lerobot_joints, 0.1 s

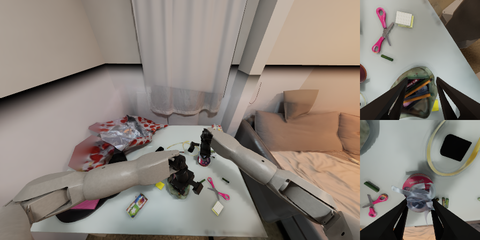R joints -44 -31 57 85 41 -54 92, 602 -112 69, 0 0 -100, 98 -21 0, 44. L joints 53 44 -81 -115 -9 28 75, 377 25 103, -19 -23 -95, -78 63 0, 61. Torso joints -316. Base. Camera 154 59 733, 79 0 -61, 1 -100 0
{"right_j1.pos": -44.1, "right_j2.pos": -30.9, "right_j3.pos": 56.9, "right_j4.pos": 84.9, "right_j5.pos": 40.9, "right_j6.pos": -54.3, "right_j7.pos": 92.2, "right_grip.pos": 49, "left_j1.pos": 53.1, "left_j2.pos": 44.4, "left_j3.pos": -80.8, "left_j4.pos": -115.4, "left_j5.pos": -9.1, "left_j6.pos": 28.1, "left_j7.pos": 75.4, "left_grip.pos": 68, "t1.pos": -316.4, "forward.pos": 0.0, "left.pos": 0.0, "turn_left.pos": 0.0}

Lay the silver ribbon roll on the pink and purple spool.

{"right_j1.pos": -43.5, "right_j2.pos": -30.2, "right_j3.pos": 56.3, "right_j4.pos": 84.0, "right_j5.pos": 41.7, "right_j6.pos": -54.3, "right_j7.pos": 92.2, "right_grip.pos": 44, "left_j1.pos": 53.0, "left_j2.pos": 47.5, "left_j3.pos": -79.4, "left_j4.pos": -115.9, "left_j5.pos": -7.8, "left_j6.pos": 25.6, "left_j7.pos": 74.8, "left_grip.pos": 67, "t1.pos": -316.4, "forward.pos": 0.0, "left.pos": 0.0, "turn_left.pos": 0.0}
